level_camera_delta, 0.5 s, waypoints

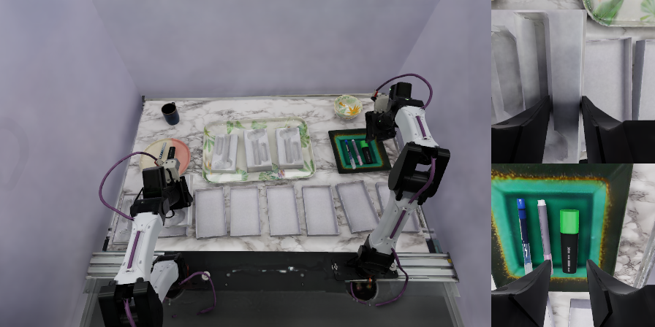R 454 864 618, -3 92 40, 100 0 6, 39. L -239 870 384, 17 77 62, 97 -23 2, 35. Camera 962, -3 86 51, 100 3 0

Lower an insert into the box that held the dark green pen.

R500500500500500500501 L488523492497493509489
